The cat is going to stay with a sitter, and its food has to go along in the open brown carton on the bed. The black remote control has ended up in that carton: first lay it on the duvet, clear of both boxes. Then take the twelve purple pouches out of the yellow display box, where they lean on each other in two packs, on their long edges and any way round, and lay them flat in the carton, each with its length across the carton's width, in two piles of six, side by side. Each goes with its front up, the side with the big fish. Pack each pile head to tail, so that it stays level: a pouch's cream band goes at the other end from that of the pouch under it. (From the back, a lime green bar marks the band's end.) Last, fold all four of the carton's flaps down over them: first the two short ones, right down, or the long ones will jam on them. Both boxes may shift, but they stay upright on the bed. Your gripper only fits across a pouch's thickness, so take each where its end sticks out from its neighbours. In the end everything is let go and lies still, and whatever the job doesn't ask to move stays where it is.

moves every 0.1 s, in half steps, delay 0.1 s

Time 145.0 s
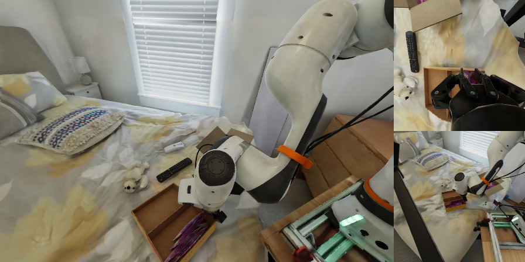C534 R515643317504596527567518428040e589497335

R482506509
R480502513497500501481
R482502514497500501481
R487500509497498501484
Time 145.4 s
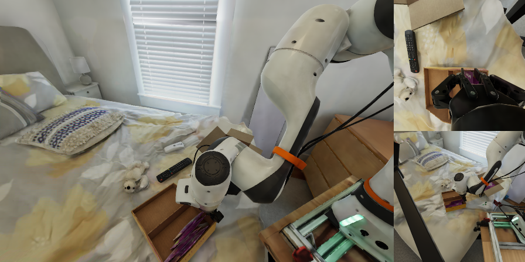C534 R512644318504596527566518427027e587499335

R493500505498498499494
R485500490
R476498477
R474498472
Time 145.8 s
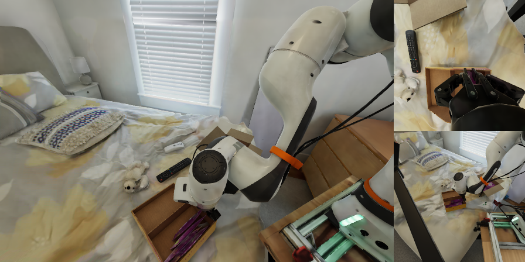C534 R511644319503596527566518427021e587500336

R477498473
R485498480497498496479
R490498484496498498479
R496498489496500498482
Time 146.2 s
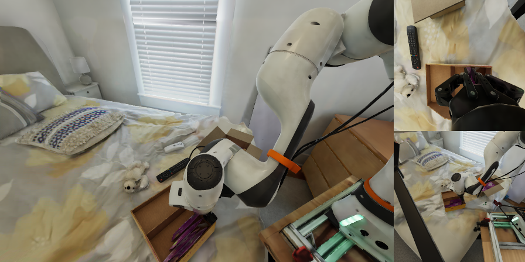C534 R508644316503596528567519428014e585501334

R498498490496500498486
R498498490496500498486
R498498490496500498486
R498498490
R498498490
R500498491
R500498491
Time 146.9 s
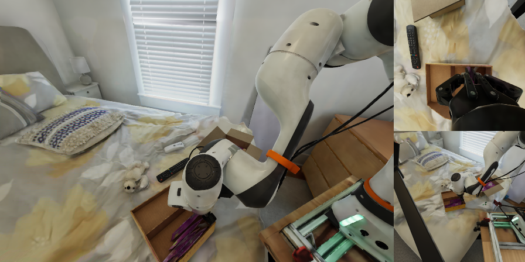C534 R507644316503596527566519427014e585502334

R502482492
R502466492
R502422486
R505378485
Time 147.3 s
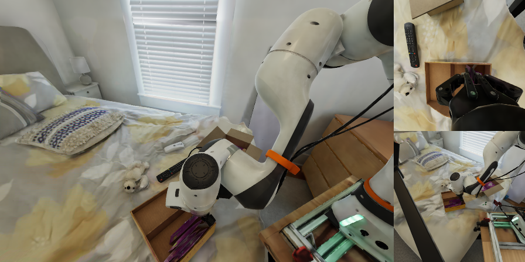C534 R506642312504597525566516427014e586500334

R519336489
R534310499506500501490
R562326532513508504490
R585352563520516505490e638374407
